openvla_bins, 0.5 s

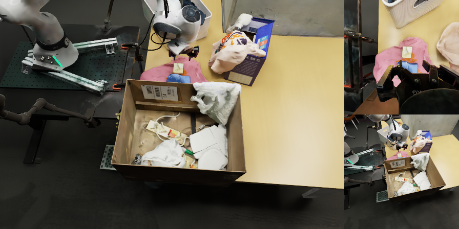R 49 -283 1155, -6 22 97, 100 2 5, 72. Camera 1046, 0 -46 -89

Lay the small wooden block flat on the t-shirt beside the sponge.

129 131 69 98 133 116 207
